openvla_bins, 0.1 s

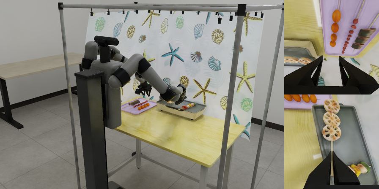R 266 69 2015, -19 54 82, 78 -43 46, 3. L 37 2 2142, 20 81 55, -79 -20 58, 46. Camera 858, 0 -94 -34

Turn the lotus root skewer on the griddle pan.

127 130 129 128 126 127 0 128 128 128 128 128 128 129
